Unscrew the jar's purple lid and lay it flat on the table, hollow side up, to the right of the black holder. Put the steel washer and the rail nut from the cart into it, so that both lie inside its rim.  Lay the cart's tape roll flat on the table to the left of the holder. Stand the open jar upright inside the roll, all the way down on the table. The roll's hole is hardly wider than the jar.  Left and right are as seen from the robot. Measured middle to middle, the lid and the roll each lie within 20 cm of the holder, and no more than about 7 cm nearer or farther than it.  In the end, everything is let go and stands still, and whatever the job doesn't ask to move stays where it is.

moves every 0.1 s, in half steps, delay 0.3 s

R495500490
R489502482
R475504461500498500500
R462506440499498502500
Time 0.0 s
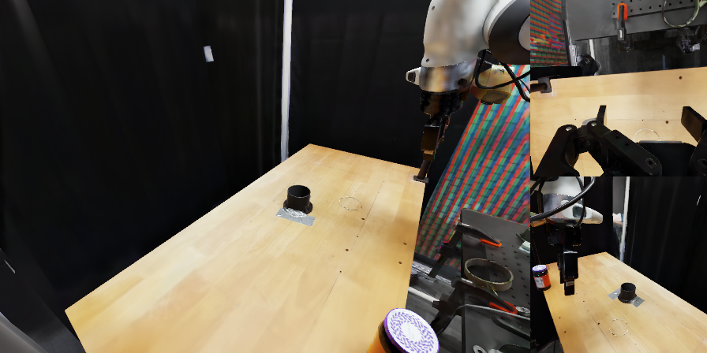C529 R608556375528596508435525428084e679445305

R444510411497492503500
R434512391496488505500
R421514372493476510500
R412518361489468513500
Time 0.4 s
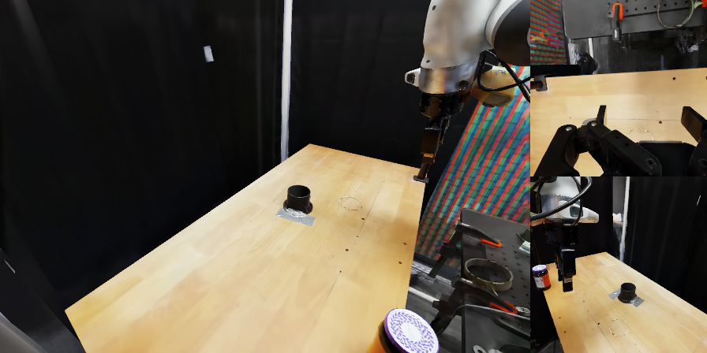C529 R605556371528596508437525427084e679445305

R405520355489460515500
R403522354488456517500
R403526354486452517500
R403528356486452519500
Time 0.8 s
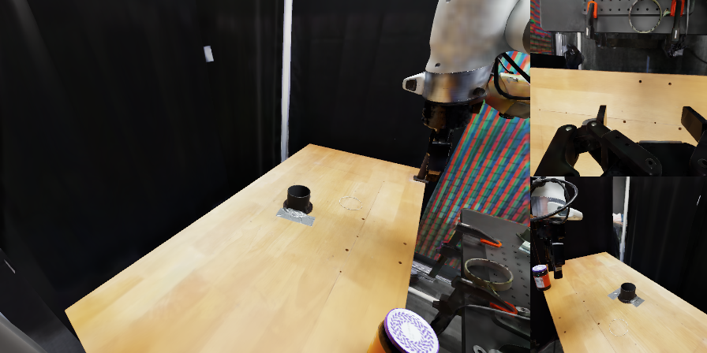C529 R593558352523597509446520418084e680445304

R400528357484452518500
R398528357484450518500
R396530358484452516500
R394532358485454514500
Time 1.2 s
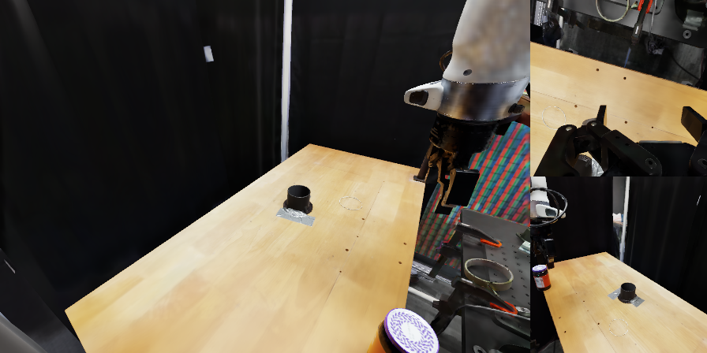C529 R580562329513599508465512407084e678445305

R399534368486464510500
R405536376487470508500
R413538395490480505500
R421540410492488504500
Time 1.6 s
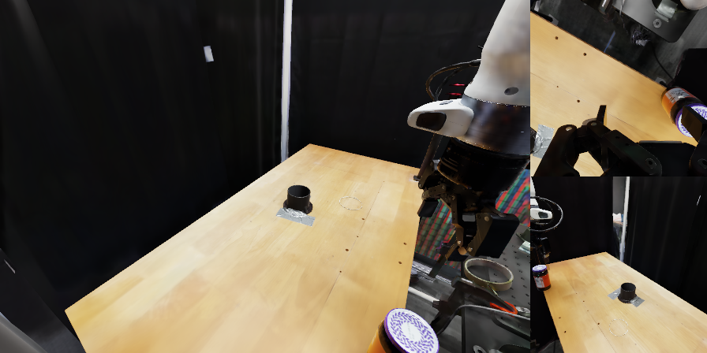C529 R567566308504600505488506401084e671445307

R434540431496494501500
R442542444
R455536463
R463532478
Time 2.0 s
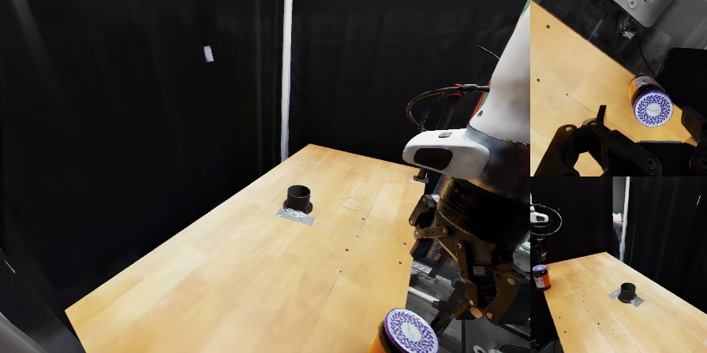C529 R557571292501600501499501400084e659446309

R472520489
R477508493
R480500496
R484496497
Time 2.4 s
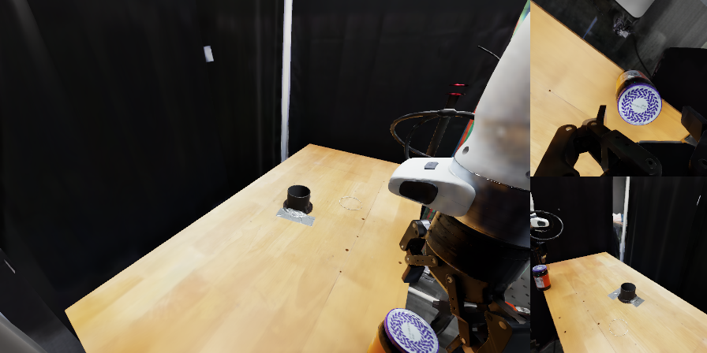C529 R553577287502600499500499400084e650448312

R484496499
R485496500
R488498498
R492500498
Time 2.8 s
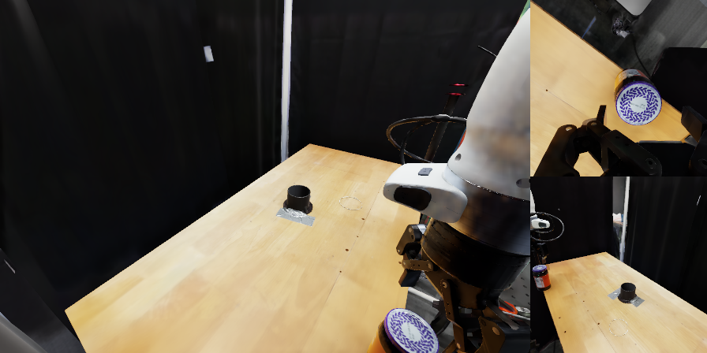C529 R552578286502600499500499400084e648448312

R496502499
hold
hold
hold
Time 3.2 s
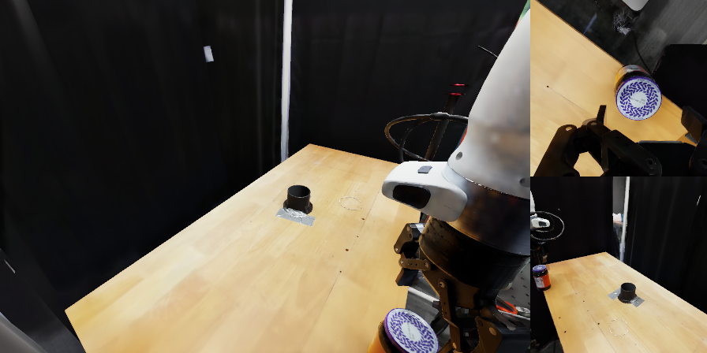C529 R551577286501600500499500400084e648448312

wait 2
R500506500
R499514502
R500530500
R502544501
R502550501
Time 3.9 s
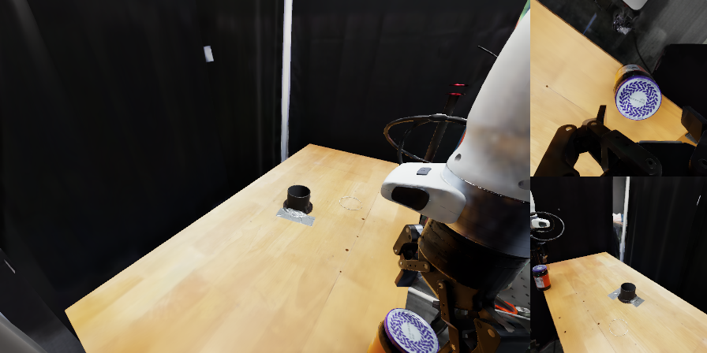C529 R551578286501600500499500400084e647449313

R504550501
R505544504
R506536506
R506526506
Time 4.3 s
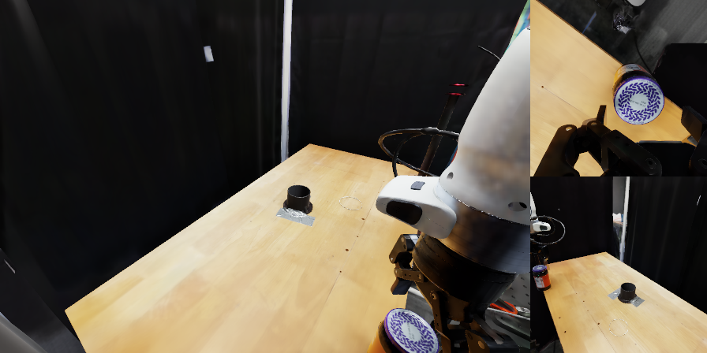C529 R550583285501600500499500400084e644450314

R506518506
R508512507
R508506507
R508504507
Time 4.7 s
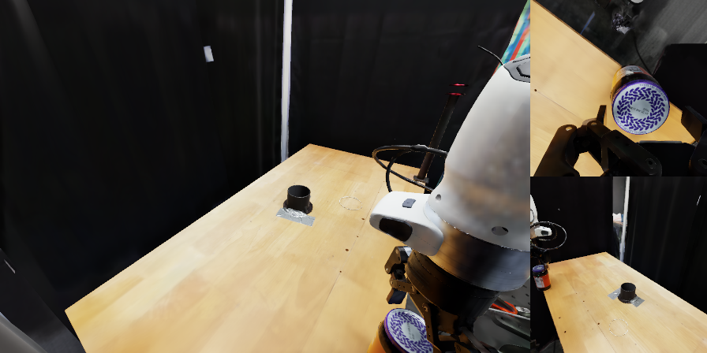C529 R550588285501600499499499400084e640451315

R508502509
R508502509501500503460
R508502507501500503460
R506500506502500501460
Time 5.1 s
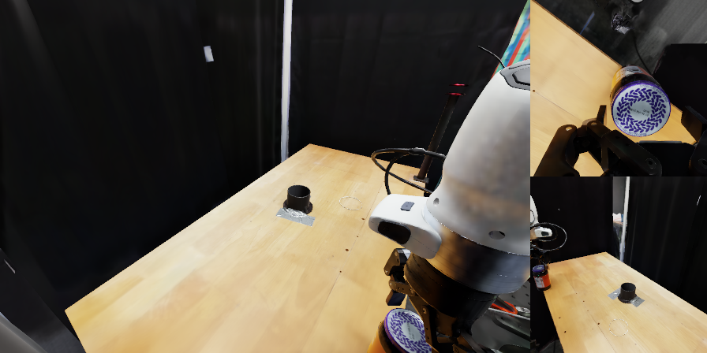C529 R550589285501600499499499400084e639452315

R505498504502500501460
R506496502502500501460
R505496504502500501460
R503496503502500501460
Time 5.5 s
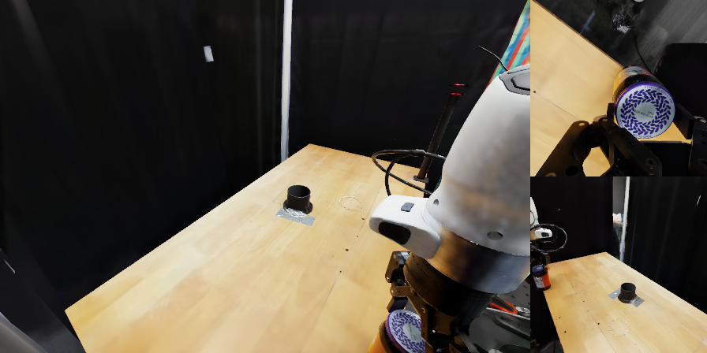C529 R550589286501600499499499400067e639452315

R503496503
R501496503
R501496503
R499496502
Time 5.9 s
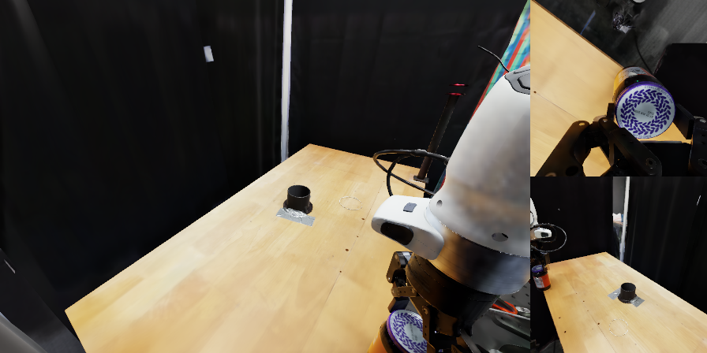C529 R551589286500600500499500400067e639452315

R497492503
R494488505
R486486510
R478482516
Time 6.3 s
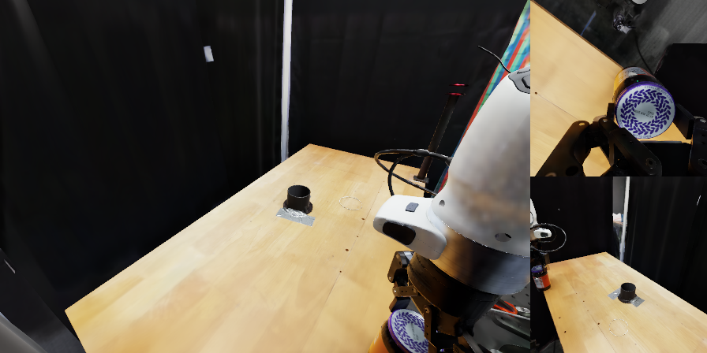C529 R551589286500600500499500400067e640451315

R470482522
R463484524
R459488523
R459494518
R465498510
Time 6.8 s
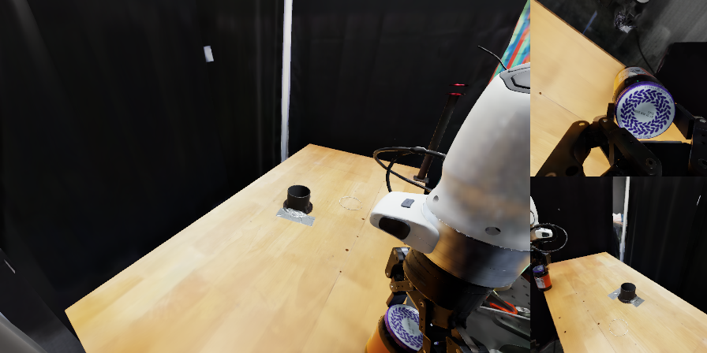C529 R550589288500600501498501400067e640451315

R470502503497496497490
R473504498497496497490
R474504496497496497490
R474504496497488497490
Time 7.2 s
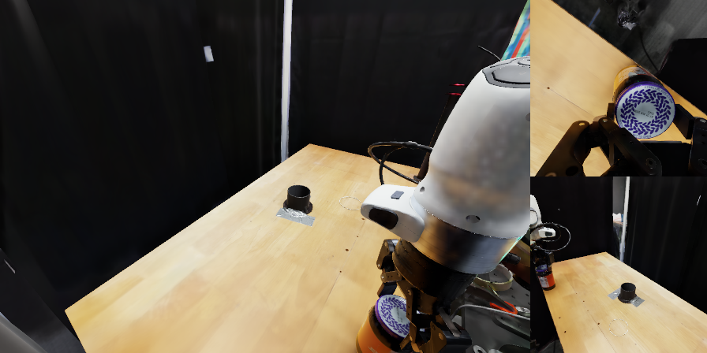C529 R548589292499600502497501400067e640452316

R476506497497482497490
R476508497497450497490
R478508497497422497490
R480508496497396497490
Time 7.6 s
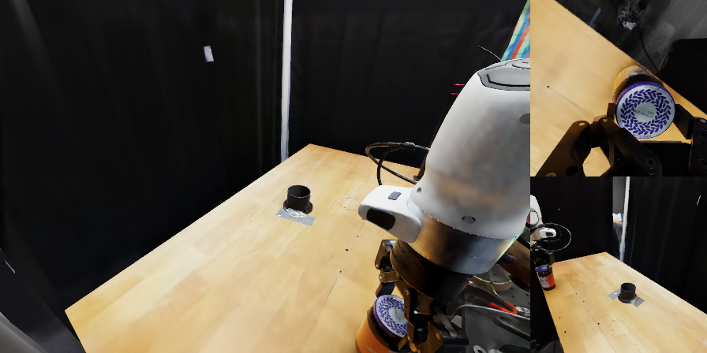C529 R548589292499600502499502400067e639452316

R482508497497384495490
R483508495497378495490
R483508495495374494490
R485508495495372494490
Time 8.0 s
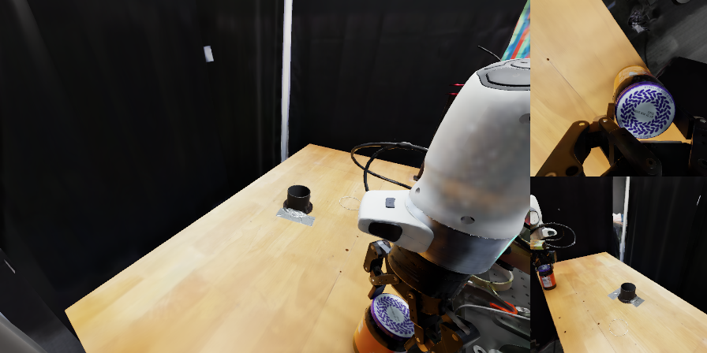C529 R547589292499600502535502406067e638452317

R485508495495372494490
R486508498497372495490
R486506498497372495490
R486506498498384493490
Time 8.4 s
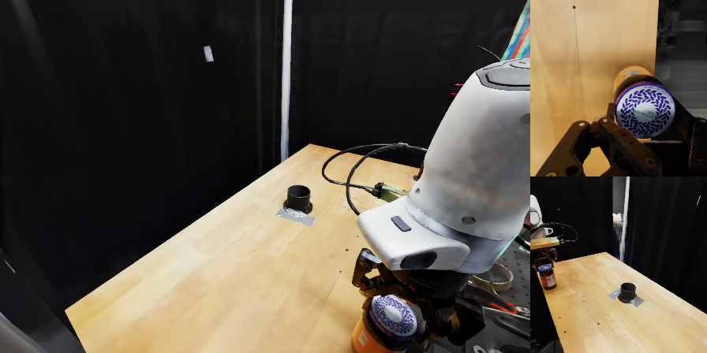C529 R547589291498600502583503445066e638452319

R487506496496396492490
R487506496495420494490
R485506495494442494490
R485506495493464496490
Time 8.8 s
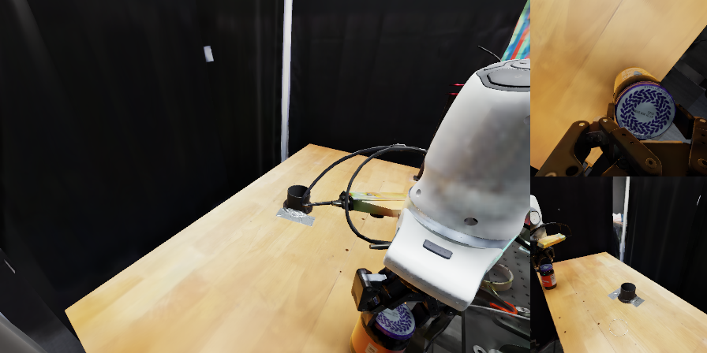C529 R547589292498600503600502502066e638453320

R483506495493480496490
R485506495495488496490
R485506495495492496490
R485506495493494496490
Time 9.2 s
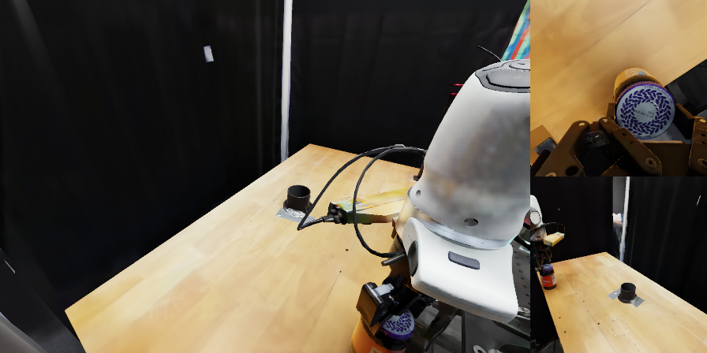C529 R547589292498600503596501530066e638453322

R485506495493496496490
R485506495493498496490
R487506494495498496490
R490506493
